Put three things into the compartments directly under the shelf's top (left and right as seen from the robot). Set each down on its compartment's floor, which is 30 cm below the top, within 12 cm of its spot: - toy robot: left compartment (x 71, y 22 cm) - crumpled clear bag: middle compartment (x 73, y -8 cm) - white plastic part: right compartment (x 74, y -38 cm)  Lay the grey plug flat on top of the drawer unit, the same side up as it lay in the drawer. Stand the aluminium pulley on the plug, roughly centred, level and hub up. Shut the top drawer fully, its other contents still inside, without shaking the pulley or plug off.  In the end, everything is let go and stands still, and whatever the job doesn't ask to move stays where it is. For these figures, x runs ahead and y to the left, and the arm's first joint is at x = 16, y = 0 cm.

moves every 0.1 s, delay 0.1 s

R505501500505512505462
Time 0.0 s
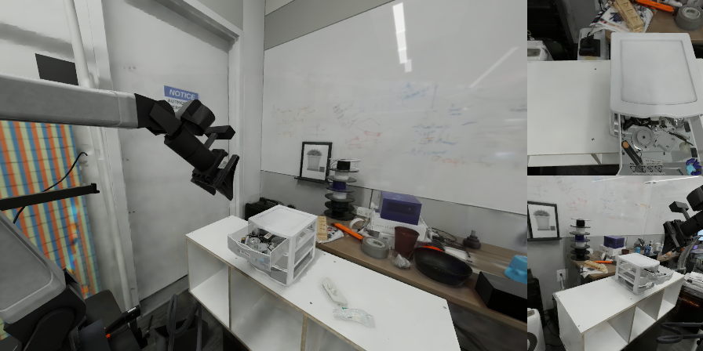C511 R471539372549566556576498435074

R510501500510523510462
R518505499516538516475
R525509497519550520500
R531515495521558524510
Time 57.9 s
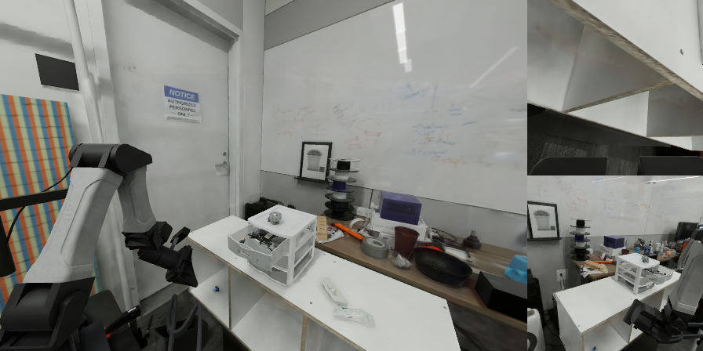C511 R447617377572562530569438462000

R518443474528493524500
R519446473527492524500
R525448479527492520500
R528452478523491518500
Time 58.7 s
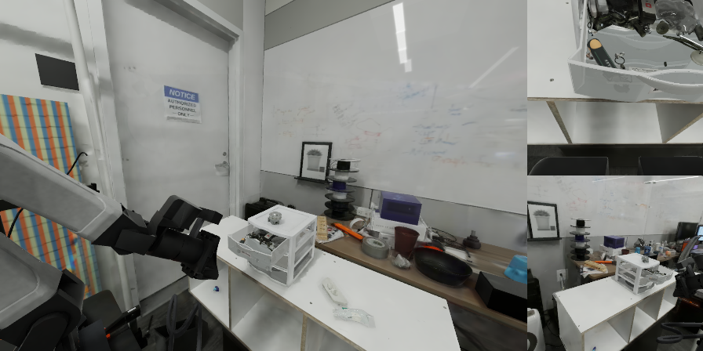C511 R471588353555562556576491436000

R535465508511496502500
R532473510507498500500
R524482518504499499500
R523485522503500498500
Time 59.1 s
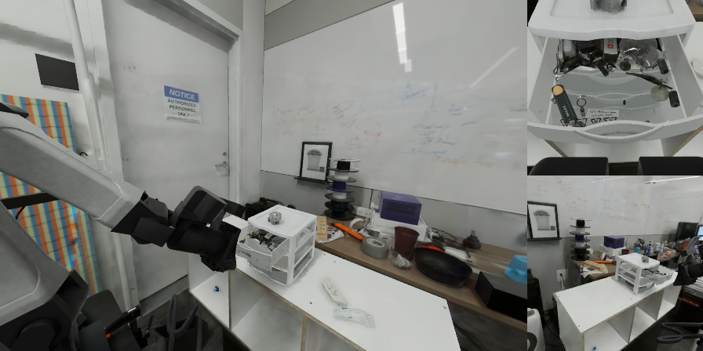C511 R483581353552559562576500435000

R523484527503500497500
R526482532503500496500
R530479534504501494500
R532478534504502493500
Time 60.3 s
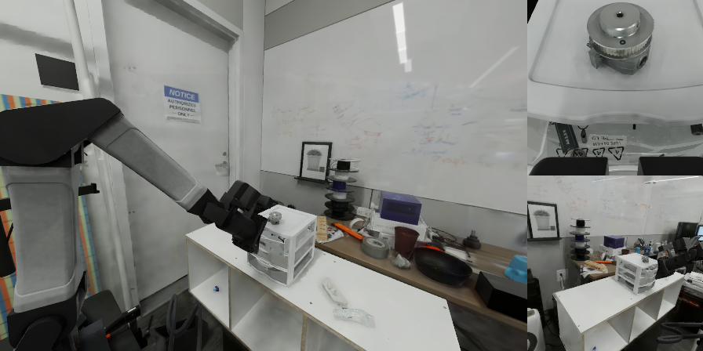C511 R496584373546563563579503439000

R519477517505503493500
R517477514504503493500
R515477512504503493500
R515477512504503492500
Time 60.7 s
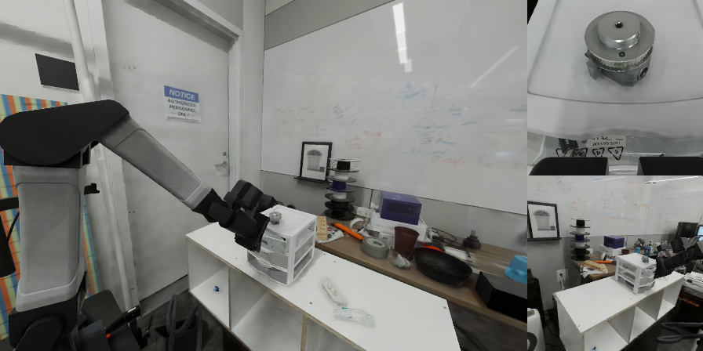C511 R498584375546563563579504439000

R515477512504503492500
R515477512504503493500
R514478511505503493500
R512481509504502494500
R507488505503501496500
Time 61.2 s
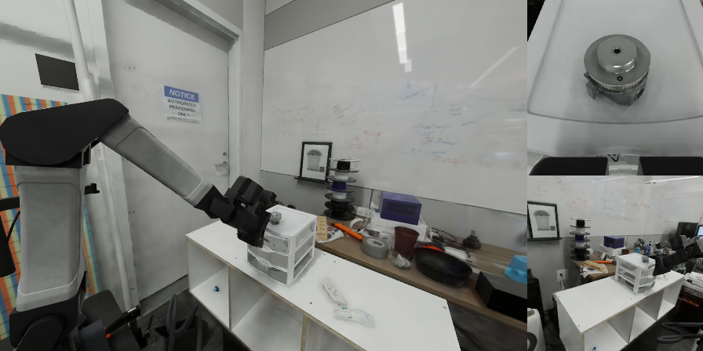C511 R500581376549561563578502437000

R504493502502500497500
R502494502
R502494502
R502495501
R502494501
R502495502
R502495501
R502495501
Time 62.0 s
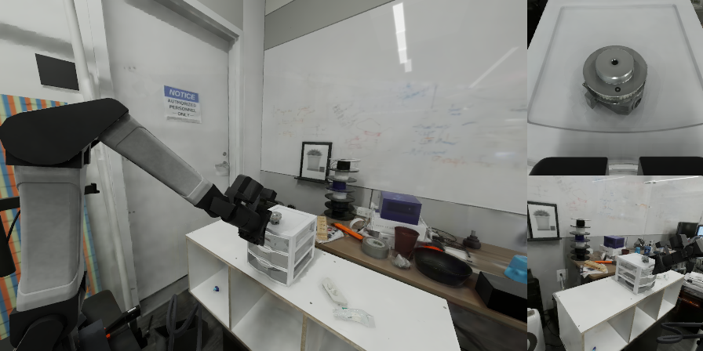C511 R501580377550559563577501437000

R502495501
R500497500
hold
hold
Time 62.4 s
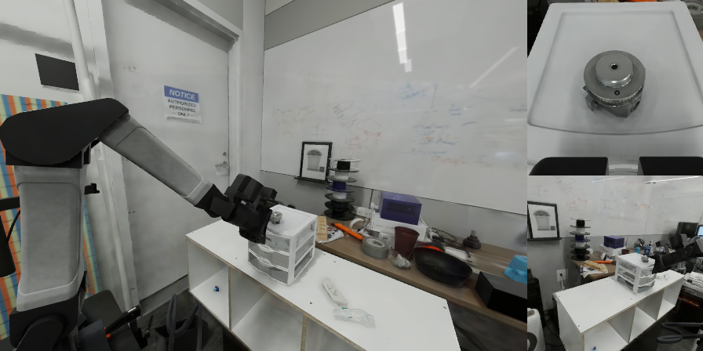C511 R502579378551558564577501437000

hold
hold
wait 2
R499501498
R499503498
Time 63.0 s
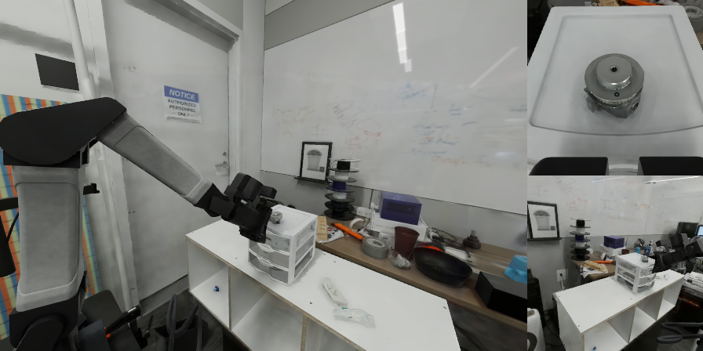C511 R502578378552557564577500437000

R498504498
R498504499
R494504494
R490504488498501502500
R484507481497498502540
R478514475494496504540
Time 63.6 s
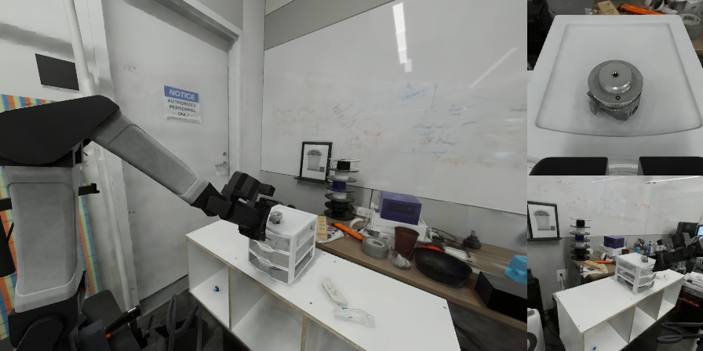C511 R502575378554553565577499437003

R481525466489491506540
R486531463486486508530
R496535458483482509512
R501539454481480511507
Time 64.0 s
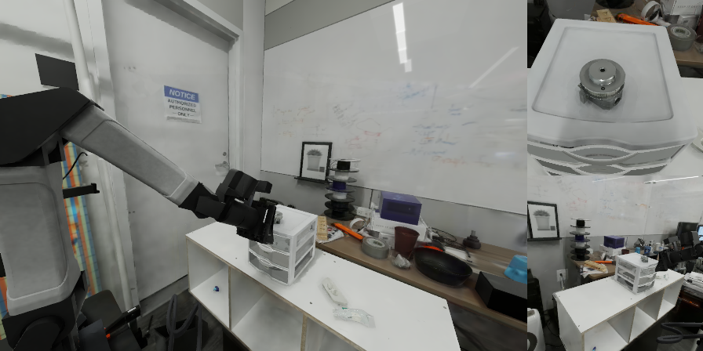C511 R503572371555551566579493439051

R509538457482478512500
R514539463483477513500
R519544468483474515500
R523546472484472517500
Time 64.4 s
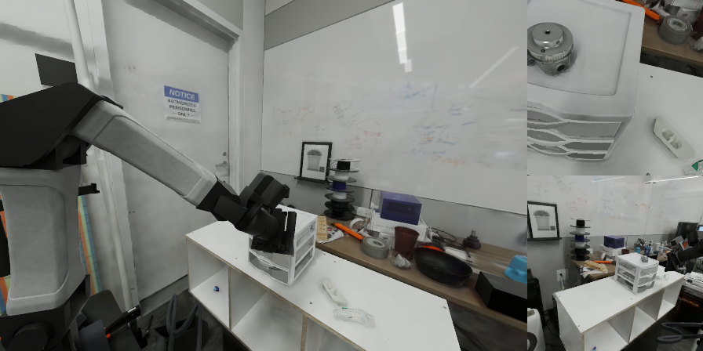C511 R516574356548559565586481453058

R530546479485472517500
R533546484487473516500
R532545492489474514500
R531545497490475512500
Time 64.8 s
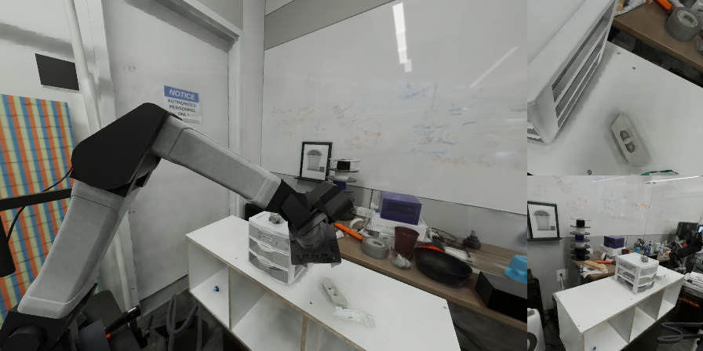C511 R537577350538566565593474472058

R524544500492479510500
R517544500493482509500
R505542499495488511500
R499539499497492511500
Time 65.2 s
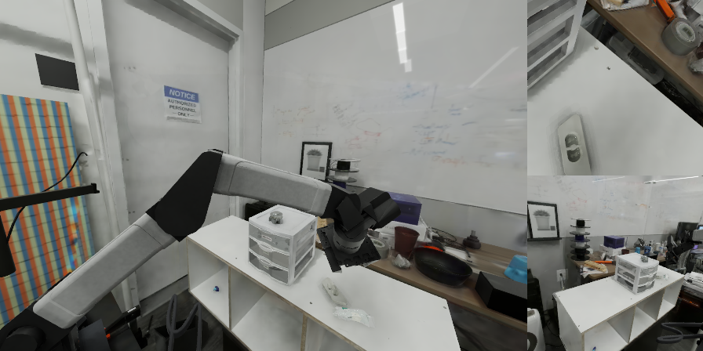C511 R560579351533568566592462494058

R485540497498496515500
R477540496498497517500
R473541496498498518500
R474542496499498518500
